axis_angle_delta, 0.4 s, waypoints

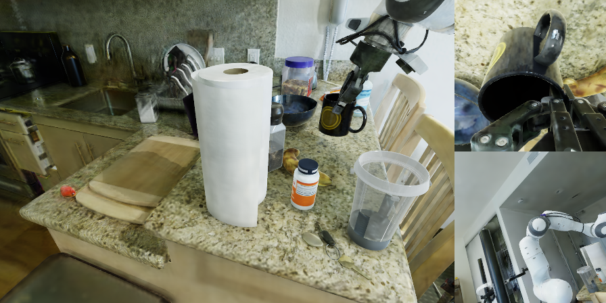R 566 -31 139, 26 19 -95, -53 85 3, 7. Camera 238 571 395, 69 -50 -52, -60 -80 -3

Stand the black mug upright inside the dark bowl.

position: 7.3 -2.4 3.9; rotation: -0.44 -0.04 0.90 3.4; gripper: 0.0
